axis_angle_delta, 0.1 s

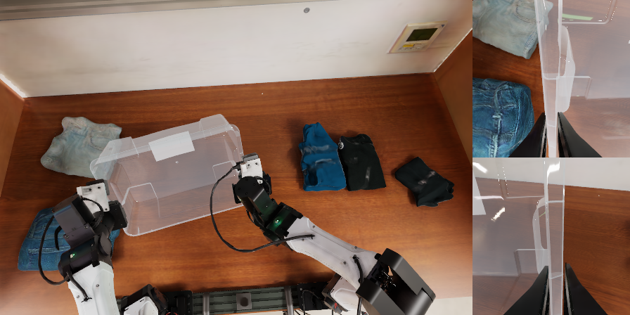R 344 -20 169, 83 19 -53, 22 -98 -1, 13. L 263 347 178, 63 12 -77, 20 -98 1, 12. Camera 59 13 955, 38 -1 -92, -6 -100 -1

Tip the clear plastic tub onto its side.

right position: -1.1 -0.1 0.4; rotation: 0.11 -0.97 -0.22 13.8; gripper: 0.0
left position: 0.9 0.0 -0.3; rotation: 0.23 -0.96 -0.16 13.2; gripper: 0.0
